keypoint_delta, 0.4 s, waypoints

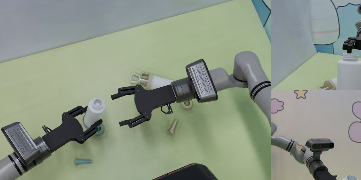R -36 799 184, -95 0 -30, -30 0 95, 62. L -114 863 180, 77 26 59, 61 -3 -79, 42. Camera 1007, 0 96 28, 100 0 0

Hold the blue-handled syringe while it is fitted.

R498501497499502501499501501 L520504483472462550522460482
